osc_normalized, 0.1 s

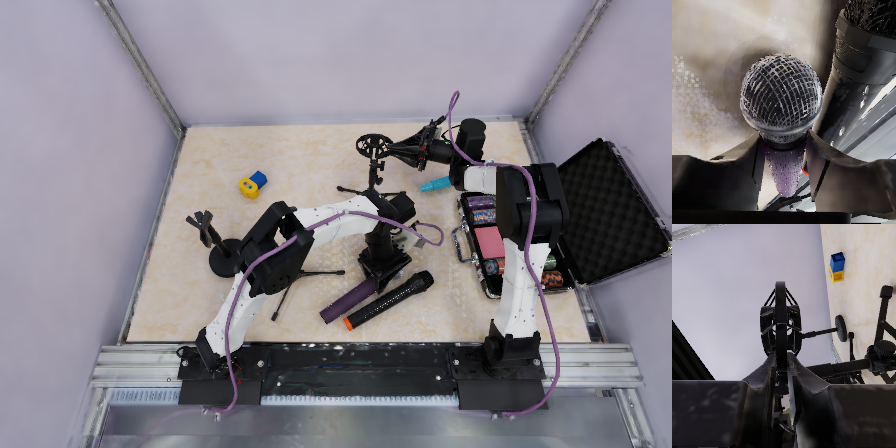R 493 -102 174, 35 93 -4, -25 5 -97, 10. L 188 -51 22, -30 -21 -93, -78 -51 37, 41. Camera -109 18 862, 49 3 -87, 0 -100 -4

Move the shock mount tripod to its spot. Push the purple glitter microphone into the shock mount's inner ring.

[-0.006, 0.018, 0.060, 0.005, -0.003, 0.001, 1.00, 0.014, 0.018, 0.151, -0.061, -0.038, 0.021, 0.33]
